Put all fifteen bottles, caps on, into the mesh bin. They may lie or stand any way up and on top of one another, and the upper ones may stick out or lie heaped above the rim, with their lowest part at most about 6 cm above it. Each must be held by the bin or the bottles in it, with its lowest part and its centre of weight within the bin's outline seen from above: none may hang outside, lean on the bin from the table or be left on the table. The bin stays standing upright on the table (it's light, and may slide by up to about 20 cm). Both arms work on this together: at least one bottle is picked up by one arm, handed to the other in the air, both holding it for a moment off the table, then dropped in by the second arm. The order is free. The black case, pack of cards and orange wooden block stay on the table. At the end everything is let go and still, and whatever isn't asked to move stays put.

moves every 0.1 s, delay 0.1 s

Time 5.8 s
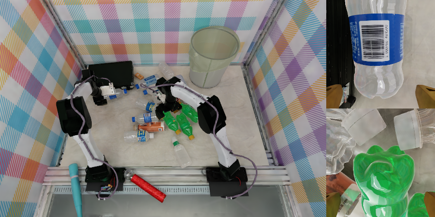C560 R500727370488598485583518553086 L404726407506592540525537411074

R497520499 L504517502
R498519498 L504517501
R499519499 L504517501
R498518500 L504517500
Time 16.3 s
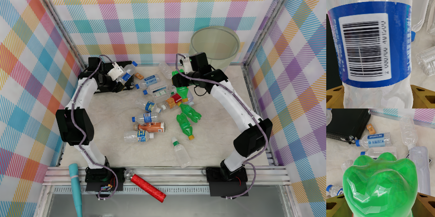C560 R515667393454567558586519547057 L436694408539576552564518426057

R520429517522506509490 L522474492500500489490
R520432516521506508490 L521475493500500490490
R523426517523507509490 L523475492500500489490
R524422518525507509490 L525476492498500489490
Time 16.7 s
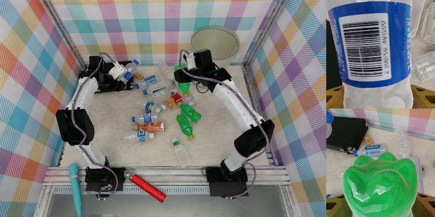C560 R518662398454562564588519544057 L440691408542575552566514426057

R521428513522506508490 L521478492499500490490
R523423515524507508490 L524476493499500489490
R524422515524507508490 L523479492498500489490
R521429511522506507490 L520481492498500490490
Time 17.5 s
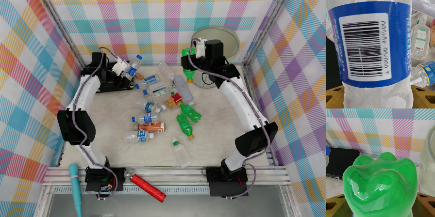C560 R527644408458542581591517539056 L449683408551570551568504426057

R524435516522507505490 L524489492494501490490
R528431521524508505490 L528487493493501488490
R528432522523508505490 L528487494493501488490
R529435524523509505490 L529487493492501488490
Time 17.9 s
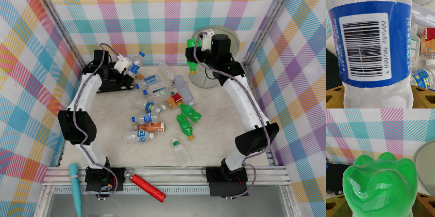C560 R532634414462530587592516535056 L454679407556568548567497426057

R530439526523509504490 L530487493491501487490
R527444521521508503490 L526489493492501488490
R529443522521508503490 L528488492492501488490
R531441524522509503490 L530487492491501487490
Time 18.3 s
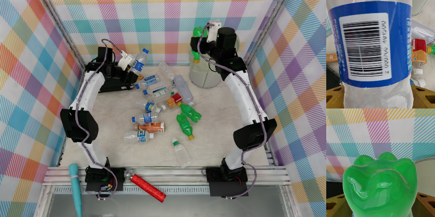C560 R537629422466522591594515531056 L460676407560566546567490427057

R526444518520507502490 L526489493493502489490
R528449520519508502490 L528487493492502488490
R530452522518509501490 L530487493492502487490
R532457528517510501490 L534484494492502485490
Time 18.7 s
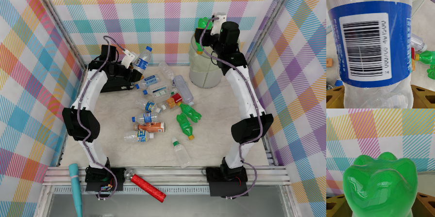C560 R542623431471513595595514527056 L466673407565563543566481427057

R535464530515511500490 L537483493493503483490
R532476528511510499490 L538481494494503482490
R529484526509509498490 L537479497496502481490
R525492521506508498490 L538478499498503479490
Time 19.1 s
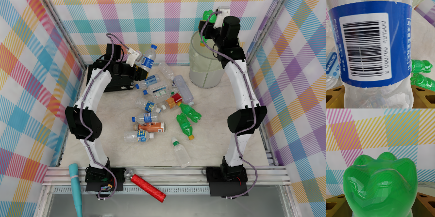C560 R549626444479511597597513519056 L477669406574555538561467428057

R523498518504507497490 L538479500498503478490
R520501515502506497490 L537483499497505479490
R519503513500505497490 L537484498495506479490
R518507511498505496490 L537484498495507479490
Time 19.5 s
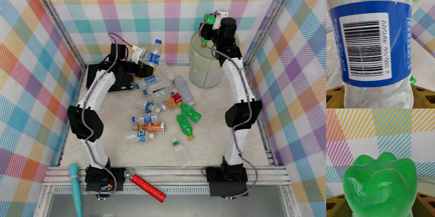C560 R551636450483517597598513515056 L486664407584542536553456427057

R517513508496505496490 L537486497494507480490
R516518506494504496490 L537488496493508481490
R515522506493504496490 L536488496493509482490
R515523505493503496490 L534489495493510483490
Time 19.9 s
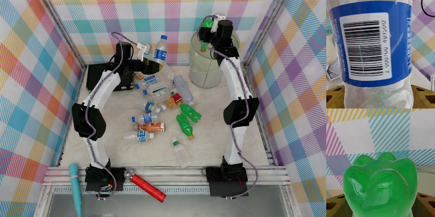C560 R551645452484525596598513513056 L495661408590531531543446428057

R515521504494503496490 L529489495494510485490
R515517502495503496490 L525487495495509487490
R515508501497503496490 L518486495498507490490
R514509501497503496527 L516484495499507491490
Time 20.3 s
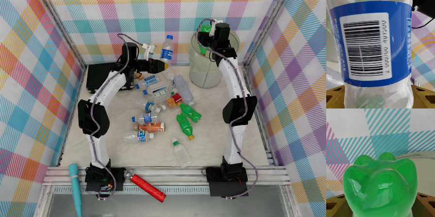C560 R551652453485532594599513511056 L501662408594523523533436430057

R514509502497502496527 L515482494501506492490
R514508501497502496520 L515483495501506492490
R514508501497502496500 L514486494501506493490
R513507501498502496500 L513488495500506493490
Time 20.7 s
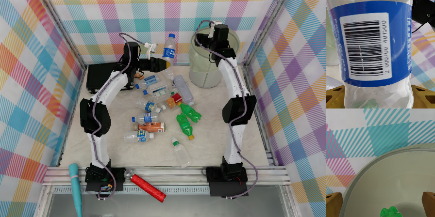C560 R551656453486536592599512510082 L504659408596519521528434430057

R514506501498502496500 L512488495500506494490
R514506501498502496500 L512488495501506494490
R513507501498502496500 L512488494501506495490
R513505501499502497500 L510489493502505495490
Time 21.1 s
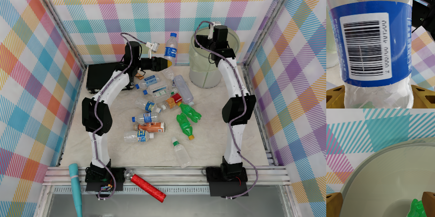C560 R551658454486538591599512510082 L506658408597516518524432431057

R513502501499502497500 L509490494502504496490
R513499501500502497500 L507492494502504497490
R513496501501502497500 L506494494501503497490
R513494501501502497500 L506494494501503497490
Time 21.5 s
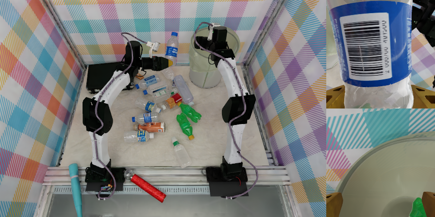C560 R551661454486540591599512510082 L506658408597515517523432430057

R513494501501502497500 L506494495501503498490
R512494501501501497500 L505496495501503498490
R509493501 L503498496
R504491500
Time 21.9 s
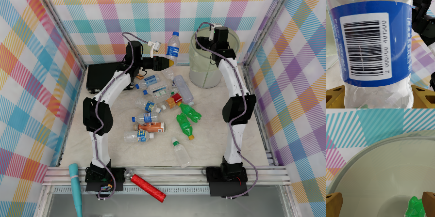C560 R555661454489541591599510508082 L508656407598512515519432429057

R500491500
R498494499 L499502500
R498497499 L499503500
R498499500 L499503500
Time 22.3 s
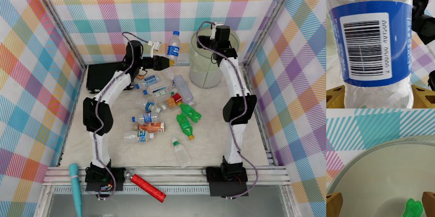C560 R555659454489540591599509508082 L508655407598512515519433428057

R498499500 L499503500
R498499499 L499503501
R498499500 L500503500
R498499500 L500503500
R498499500 L499503500
L499502501
L500501501
hold
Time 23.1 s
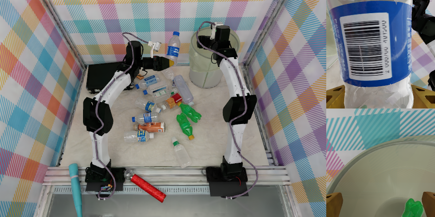C560 R555659454489539591599509508082 L508656407598512515519432429057

hold
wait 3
R498493488500495506500
R496485476499491512500
R491479464498486516500
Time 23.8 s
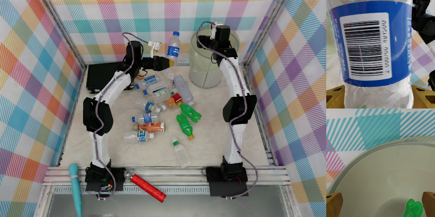C560 R554663452484543589598513512082 L508656407598512515519432429057

R490462455500484520500
R486450450501483522500
R480450448500481522500
R475461449498480522507
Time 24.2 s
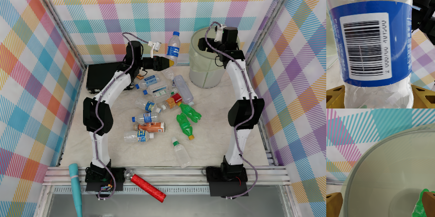C560 R552651441464537586592530525083 L508656407598512514519432429057

R473474450495479522506
R473484450494479521506
R474484451494478520500
R474481451496478520500
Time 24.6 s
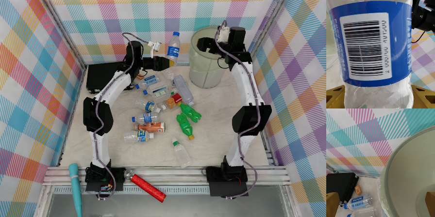C560 R545649429443535574579548538090 L508656407598512514519432429057

R473475452499477520500
R474474453500477519500
R476473458502478517500
R481474466503482514500
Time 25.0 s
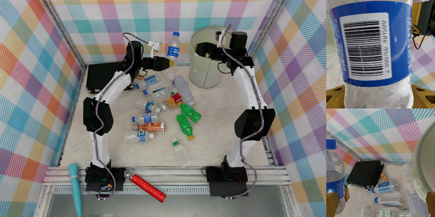C560 R538647420426528561562561549090 L508656407598512514519432429057

R484477470503483512500
R486478472503484511500
R488480473503485510500
R490483475502487509500
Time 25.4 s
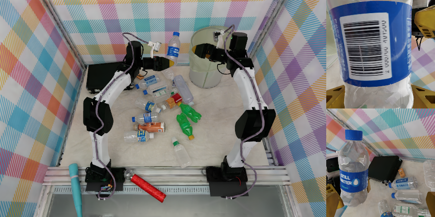C560 R534645416417522552552566555090 L508656407598512514519432429057

R494485479502490507500
R494485480502490507500
R493486481502489507500
R491488482501487507500
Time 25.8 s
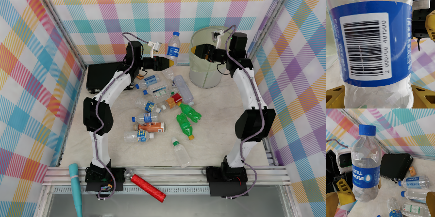C560 R532643413412517545543568559090 L508656407598512515519432429057

R491491483500486507500
R493493486500489506500
R495495491500492504500
R497497494500494503500
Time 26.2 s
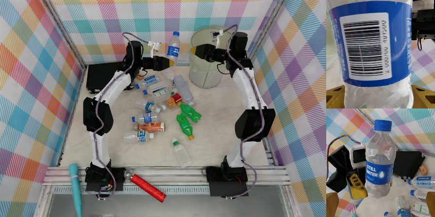C560 R530641410408513538536570562090 L508656407598512515519432429057

R498499495500496503500
R498498495500496502500
R499497495501497502500
R499499495500497501500
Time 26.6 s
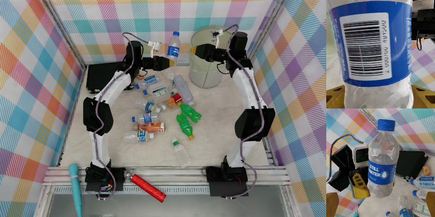C560 R529640410407512536533570563090 L508656407598512515519432429057

R500500497
R500502498
R501502499
R501502500
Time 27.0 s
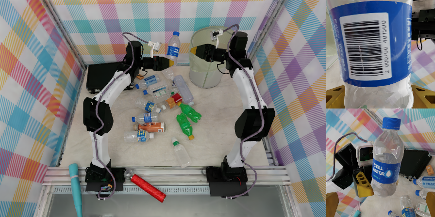C560 R529640409407511534531570564090 L508656407598512515519432429057

R501502500
R501503500
R501502500
R501502500
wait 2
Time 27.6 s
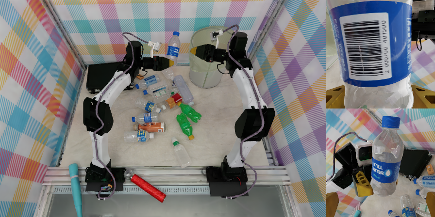C560 R529641409407511534531571564090 L508656407598512515519432429057

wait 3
R491501506498503501500
R481503512496505501500
R472503517495506502500
R465503520495506502500
R463505523495506503500
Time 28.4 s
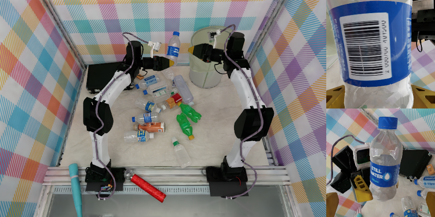C560 R522642411407512535531575558090 L508656407598512515519432429056

R465504525495507503500
R477496520499507503500
R478490518502504502500
R479487516504502502500
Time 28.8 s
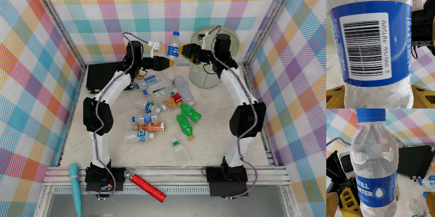C560 R515646415408513537532579552090 L508656407598512515519432429056

R476489516504500501500
R480494511503500501500
R482496510
R484495509502500500500
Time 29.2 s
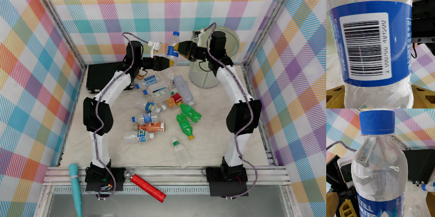C560 R511645417407512536531578554090 L508656407598512515519432429056

R484494510
R484495509
R484499507501500500500
R484500507
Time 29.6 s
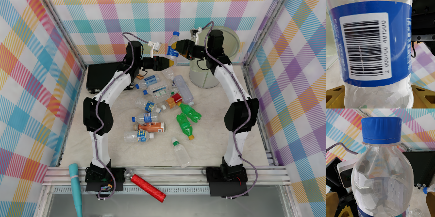C560 R508644419407511535530577556090 L508656407598512515519432429056

R484500508500500500500
R487499507500500500483
R489498505500500500483
R492499504499501500491
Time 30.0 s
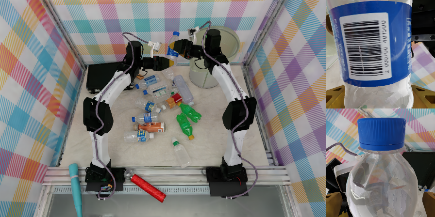C560 R506644420406510534529577557074 L508656407598512515519432429056

R492499503
R492500503
R492500503
R493500503499501500460
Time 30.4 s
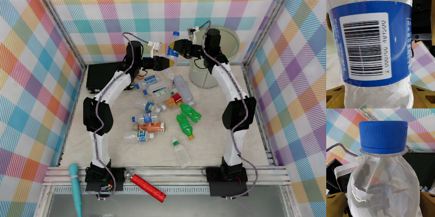C560 R505644420406510534529577557074 L508656407598512515519432429056

R496501502499501500460
R498500501500500500478
R498500499500500500480
R498500499500499500480
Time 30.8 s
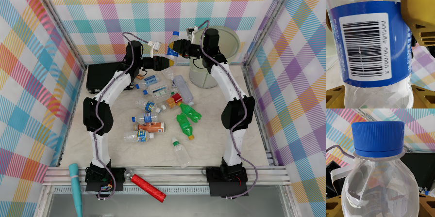C560 R504644421407511535530577556054 L508656407598512515519433429056

R498500499500499500480
hold
hold
hold
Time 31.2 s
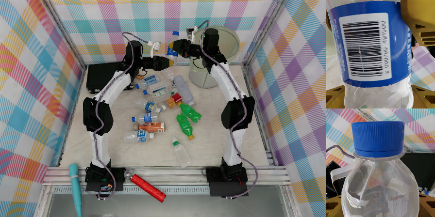C560 R504644421407511535530577556054 L508656407598512515519433429056

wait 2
L500501499500500500532
L500501499500500500532
L500501499500500500523
R503499502
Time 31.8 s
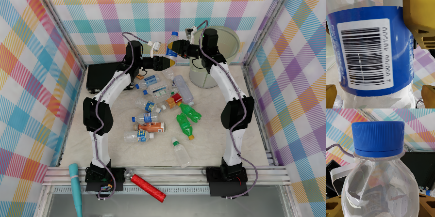C560 R503644420406511534529577556054 L508656407598512515519433429087

R505499503
R505499503
R504499502 L487499497
R503499501 L473498495
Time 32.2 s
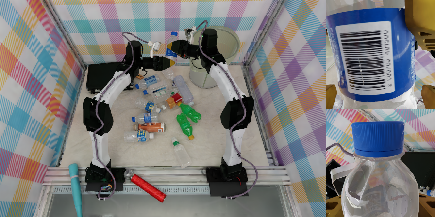C560 R503644420406511534529577556054 L508658407598513515519432430087

R515494506505507498490 L461494493
R528490511509513496490 L452483490
R539486514512517494490 L449478483503496501500
R546482515514520492490 L452481475502492503500
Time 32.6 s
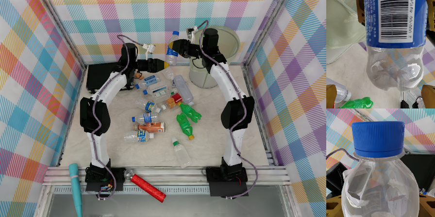C560 R507646424410512541535576555054 L496659408597514518523430432087

R547475512515521490490 L457488469501490505500
R546470508516520489490 L459492470501487506500
R545470506515519489490 L458498475501485507500
R546471507514519489490 L456503478500483508500
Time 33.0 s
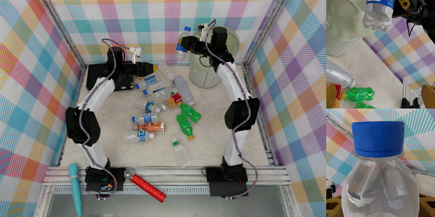C560 R520643431421515559552567553054 L485658398594519527533431435087

R547470508513518489490 L454504481499482509500
R547468508513518488490 L455504480499482510500
R546465507513517488490 L456505479499482510500
R545468507511516489490 L455507478498482511500
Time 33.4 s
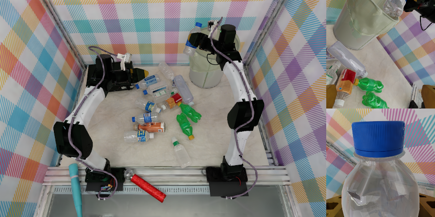C560 R535639437435518574569556547054 L470660392585528545551434444087

R545476508508515489490 L455508477497482511500
R545484511506515489490 L455509477496481512500
R545496514503515489490 L455511476495481512500
R544509518501515489490 L455512476495482513500
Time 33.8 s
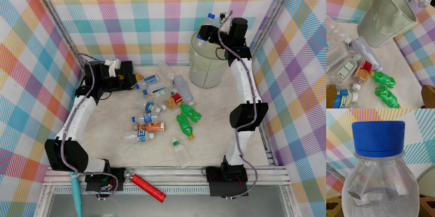C560 R548632440448516584579547540054 L458662386572538558567439457087

R543521519498515488490 L455513475494482514500
R542525519497515486490 L455515475493482515500
R541524517498515484490 L455515473493482516500
R540521515499515483490 L454516473493482517500
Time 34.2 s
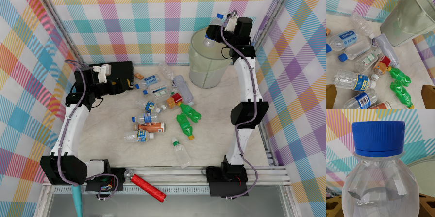C560 R558639446461524589587540528054 L447664380557548566579446471087

R540522513499516481490 L454516472494482517500
R541523514498516479490 L454516472495482517500
R531516510499512483490 L467513478496487512500
R529517509499511483490 L469511480497489511500
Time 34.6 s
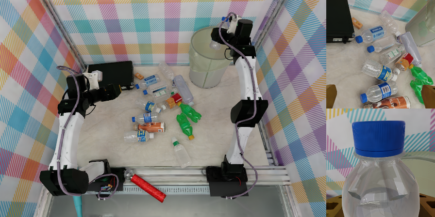C560 R567646450477532592595527514054 L434667374538558572590458487087

R527516507498510484490 L471510482497490510500
R526516507498510484490 L470509481498489510500
R521515506498508487490 L479505484499492507500
R518514505498506489530 L482504485499493506500
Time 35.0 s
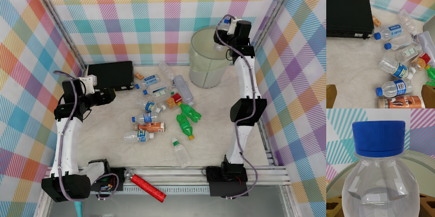C560 R572651452489536593599515506054 L427669370527562574594465496087

R515511503499505490530 L483504487499494506500
R513511503499505491522 L483505487498493506500
R512513503499504491500 L485504487499494505500
R511516503499504492500 L486503488499495505500
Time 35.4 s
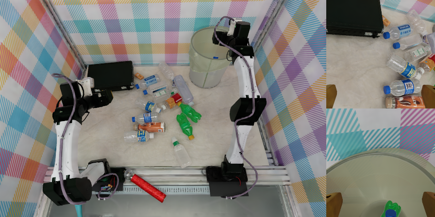C560 R575652452495537593600508502082 L424670369520563575595469500087

R509517504498503492500 L486503488499495504500
R509513504500503493500 L487502488499495504500
R508507504501503493500 L488502488499495504500
R506507504501502494500 L491502490499496503500
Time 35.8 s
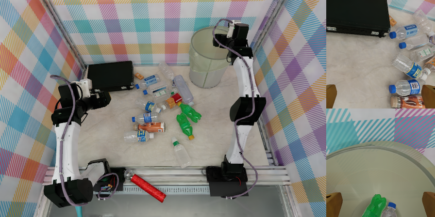C560 R577657452499540591600503499082 L421671367516564575596472504087

R504504503502501495500 L493502491499497502500
R503504503502501496500 L494502492
R503503503502501497500 L495501493
R502499503502501497500 L495501493
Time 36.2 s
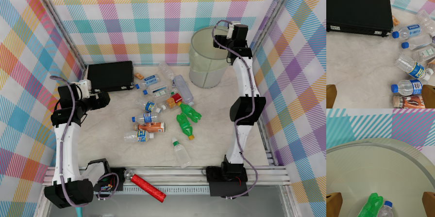C560 R578658452501541591600502498082 L420671367515565575596472505087

R502498503503500497500 L496501493
R501499503502500498500 L497500494
R501499502 L498500496
R500497500 L499500498
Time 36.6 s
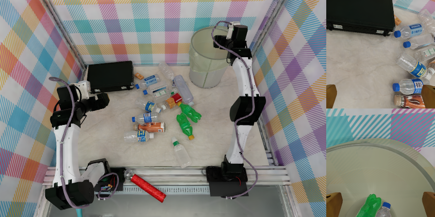C560 R578658453502540592600500498082 L419671365513565575596473506087

R500498500
hold
hold
hold
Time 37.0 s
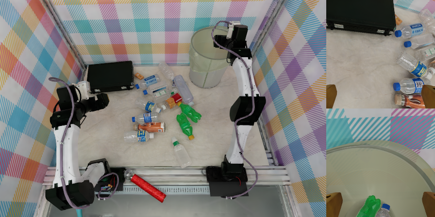C560 R578658453502539592600500498082 L419671365513565575596473507087

hold
R492496487497499502500 L497500499500499501500
R485492474494499503500 L494501497500498502500
R487492474495499503500 L495501497
R482481464494499505500 L494501497500498502500
R478473457494500507500 L494501497500497502500
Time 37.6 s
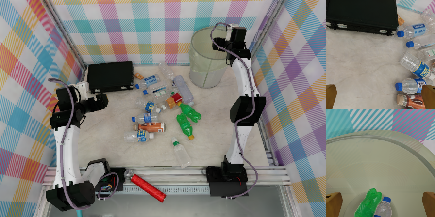C560 R576660450501544590600500499082 L418671364510565575596475508087

R475473451492501510500 L491502496499496503500
R474478447490501511500 L491502495499496503500
R474486446488503513500 L490502495499496503500
R475493447485504514500 L490503495499496503500
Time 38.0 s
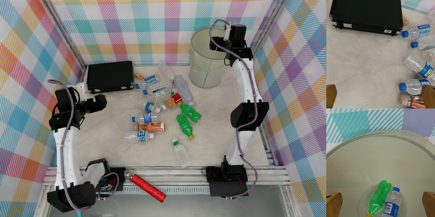C560 R568652439497548588600507500082 L415672363506566575597477512087

R475499447483506515495 L490503495499496503500
R474501447481507516495 L491503495499497503500
R474499447482509517494 L491502496499497503500
R474495447483510518500 L491502496499496503500
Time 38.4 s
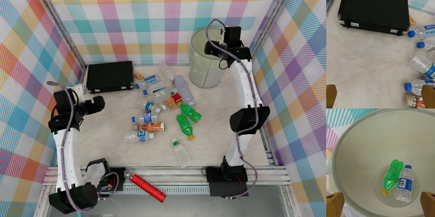C560 R559655428493561579598519494077 L412673361502567574597480516087

R474499448482512518495 L491502495499496503500
R474502450482513518500 L490502495499496503500
R473507453482514516500 L490502495499496503500
R473513456481515515500 L490503495498496503500
